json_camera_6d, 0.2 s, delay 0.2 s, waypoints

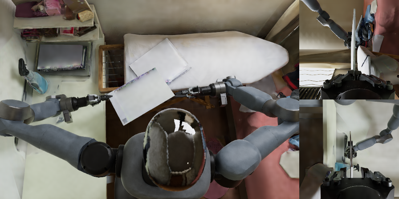R 140 -25 1174, -99 12 -5, 1 -31 -95, 34. L -198 -15 1170, 98 -20 8, -1 30 96, 4. Camera 1270, 1 -31 -95
{"right": {"position": [0.140, -0.025, 1.174], "rotation": [0.129, 0.942, -0.309, 0.012, -0.313, -0.950], "gripper": 0.034}, "left": {"position": [-0.198, -0.015, 1.170], "rotation": [0.214, 0.934, -0.286, -0.014, 0.296, 0.955], "gripper": 0.004}}

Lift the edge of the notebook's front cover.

{"right": {"position": [0.095, -0.059, 1.186], "rotation": [-0.174, 0.877, -0.447, -0.020, -0.457, -0.889], "gripper": 0.035}, "left": {"position": [-0.253, -0.092, 1.205], "rotation": [0.412, 0.887, -0.210, -0.080, 0.264, 0.961], "gripper": 0.000}}
